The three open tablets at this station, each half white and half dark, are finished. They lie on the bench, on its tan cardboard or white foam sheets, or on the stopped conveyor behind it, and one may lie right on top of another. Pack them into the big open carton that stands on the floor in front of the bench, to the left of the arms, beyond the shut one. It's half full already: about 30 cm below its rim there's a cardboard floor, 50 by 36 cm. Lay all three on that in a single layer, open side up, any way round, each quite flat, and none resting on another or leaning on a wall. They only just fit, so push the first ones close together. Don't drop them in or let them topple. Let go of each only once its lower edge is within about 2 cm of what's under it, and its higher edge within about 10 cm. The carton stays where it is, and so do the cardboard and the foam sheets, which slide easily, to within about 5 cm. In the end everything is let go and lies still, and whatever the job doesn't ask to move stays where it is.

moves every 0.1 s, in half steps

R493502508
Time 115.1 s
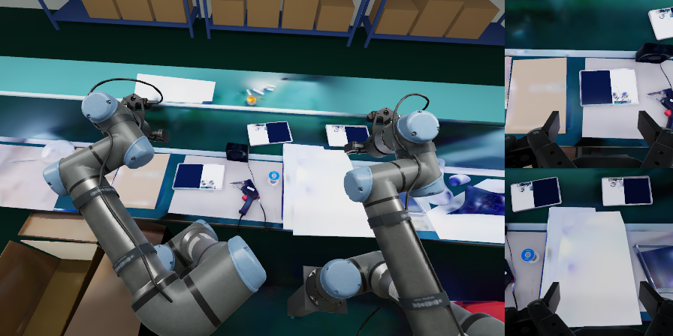C555 R597669385502589546600500496088 L415672398504590544600498495087

R472506531497498503500
R438516565494498506500
R399526596490496512500
R363542619489494515500
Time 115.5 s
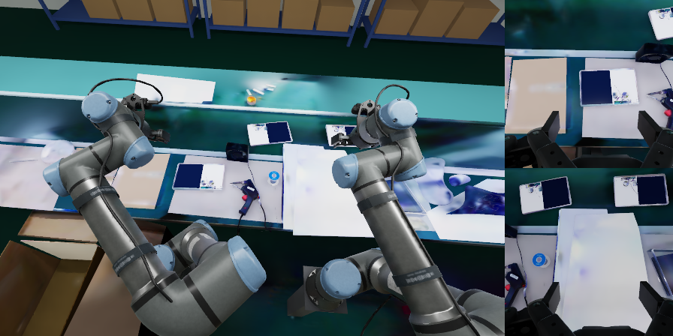C555 R584673397497591542600505497088 L415672398504590544600498495087

R328560631485494516500
R295584633482494517500
R266606626478494516500
R244630611476494516500
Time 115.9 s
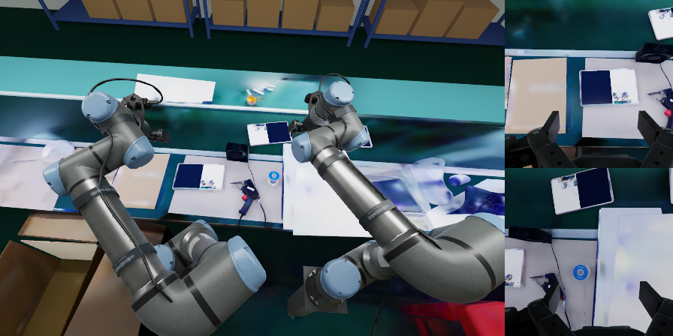C555 R553686418487593533599514500088 L415672398504590544600498495087

R330588562485496508500
R324602546485496508500
R301626535483496507500
R323616529483496507500
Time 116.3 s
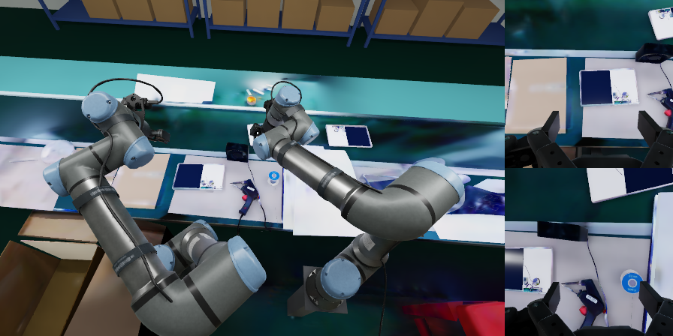C555 R516707429480596522598520500088 L415672398504590544600498495087

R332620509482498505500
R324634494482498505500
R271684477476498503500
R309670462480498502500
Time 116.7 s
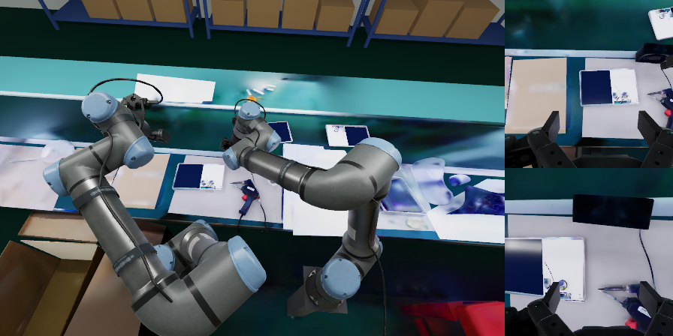C555 R482732429477597510597523499088 L415672398504590544600498495087

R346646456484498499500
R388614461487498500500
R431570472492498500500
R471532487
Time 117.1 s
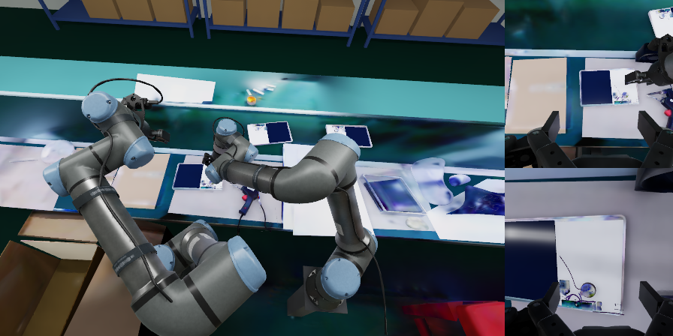C555 R459755422477597500597523498088 L415672398504590544600498495087

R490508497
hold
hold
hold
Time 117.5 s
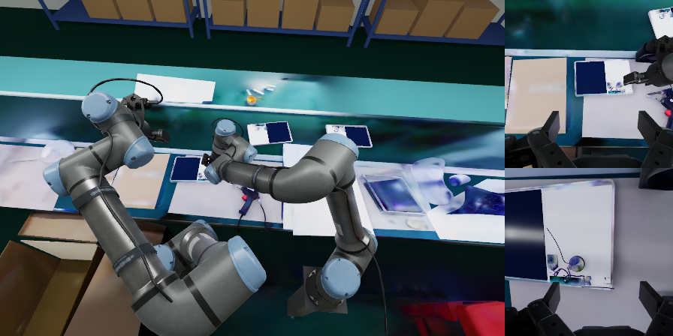C555 R459755422477597500597523499088 L415672398504590544600498495087

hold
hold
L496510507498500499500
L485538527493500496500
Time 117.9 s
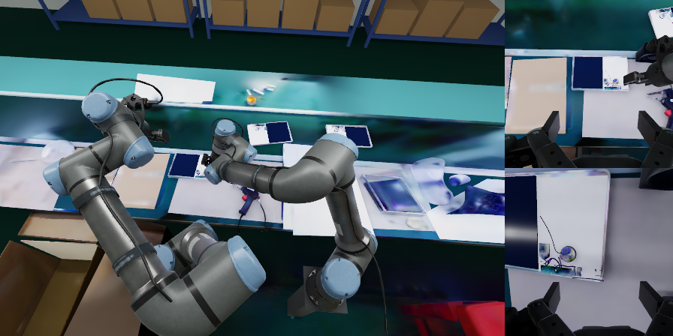C555 R458755422477597500597523499088 L414672398504590544600498495087

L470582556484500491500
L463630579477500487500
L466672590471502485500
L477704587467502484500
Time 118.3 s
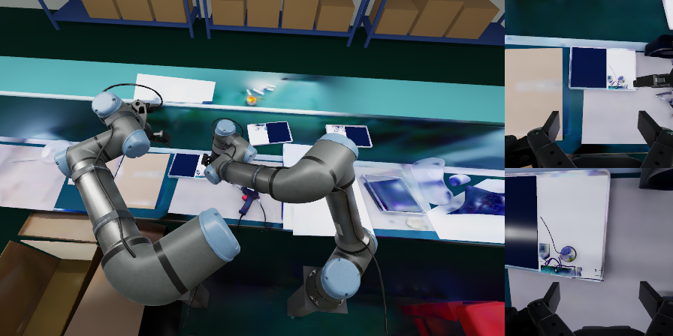C555 R458755422477597500597523499088 L408697412512595530599489495087

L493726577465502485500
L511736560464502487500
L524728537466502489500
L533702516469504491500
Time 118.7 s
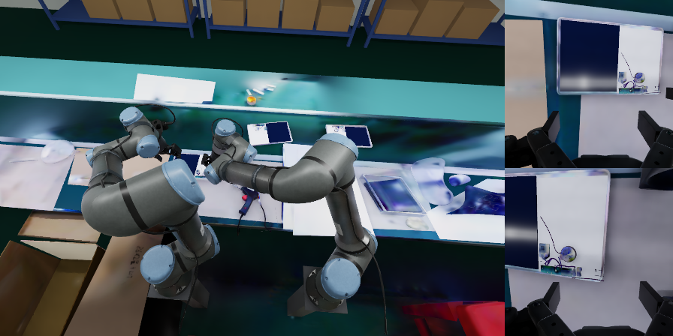C555 R458755422477597500597523499088 L409733422520597511598481497087

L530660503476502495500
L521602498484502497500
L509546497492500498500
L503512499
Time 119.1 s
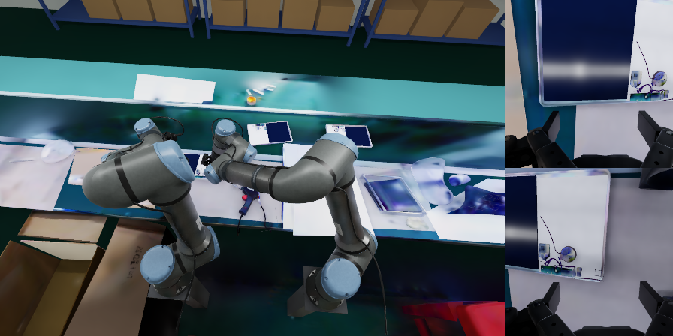C555 R458755422477597500597523499088 L413755422522597499597478499087

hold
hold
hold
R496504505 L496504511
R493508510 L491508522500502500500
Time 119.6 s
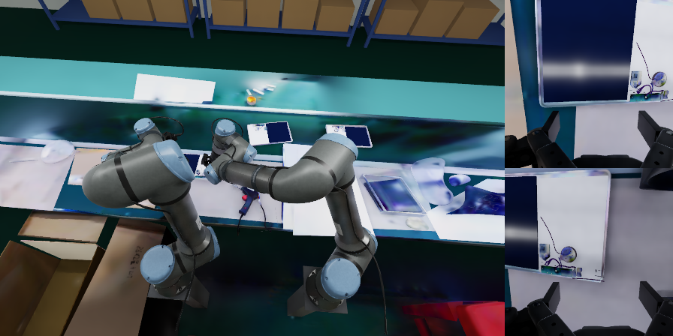C555 R458755422477597500597523499088 L413755422523597499597477499087

R491510516500502500500 L489512530
R493510517 L489514530502504501500
R493510517 L489514528
R491510516500502500500 L489514530499504502500
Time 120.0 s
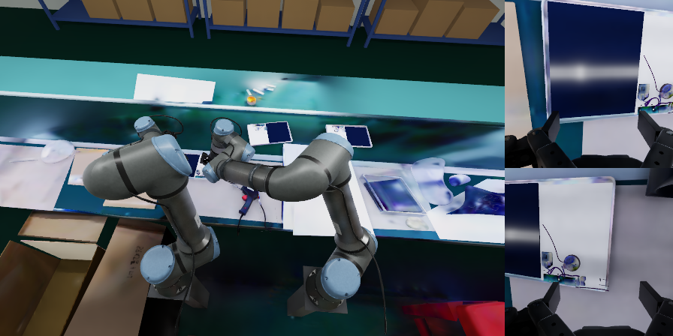C555 R456757425477597501597523498088 L411758428523597499597477497087

R495506511 L492508520
R495506509 L492508519
R496508511500502500500 L492510520500502500500
R493510517 L489512528
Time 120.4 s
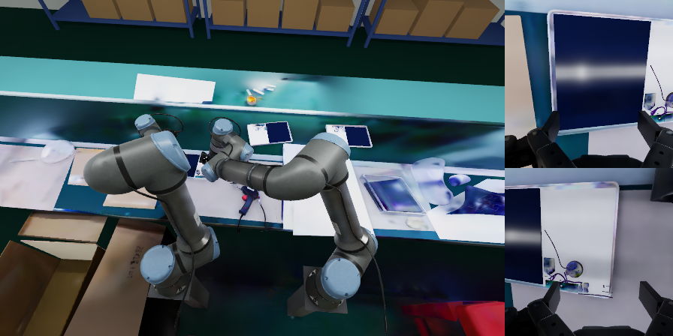C555 R455759427477597501597523497088 L409760432522597498597478496087

R493510517 L489512530502504501500
R491510516501502498500 L489512528
R493512517 L489514530500504500500
R495508511 L493510521
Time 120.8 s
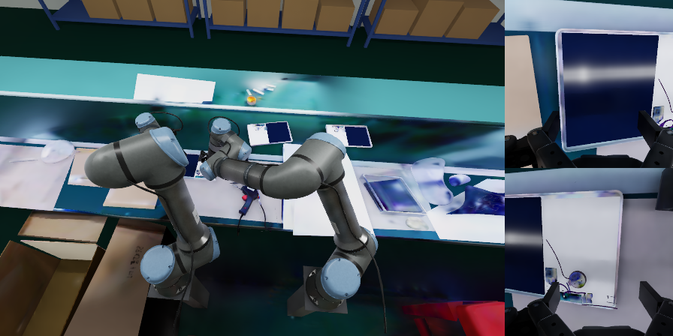C555 R453760430478597501597522496088 L407762437522597498597478494087

R495510511500502500500 L496510513
R493514515 L498510506
R490518520 L497512510
R490516518500502500500 L497510510502502501500
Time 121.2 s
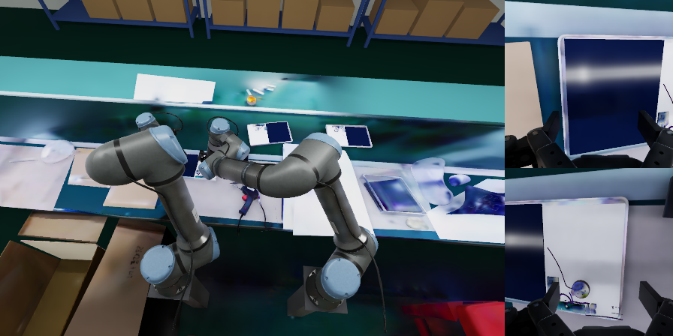C555 R452763433478597501597522495088 L407764439522597498597477493087

R493514515 L498510508
R494514513 L498510508
R494512513500502500500 L498510506
R495510511 L498508506
